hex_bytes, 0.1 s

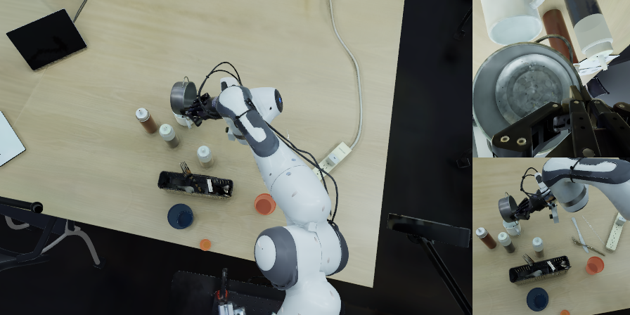R -173 1078 447, -86 50 11, -29 -29 -91, 5. Camera 1284, 0 97 26, 100 0 0

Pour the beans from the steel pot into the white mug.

81E8087E88518D381CFFA
